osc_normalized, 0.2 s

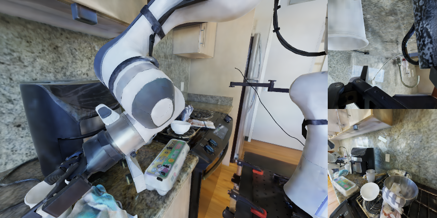R 520 492 156, 42 76 -49, -85 53 9, 89. Camera 218 524 385, 53 -81 -26, -84 -55 1

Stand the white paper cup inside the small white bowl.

[0.055, -0.106, -0.053, -0.115, 0.057, -0.157, -0.99]
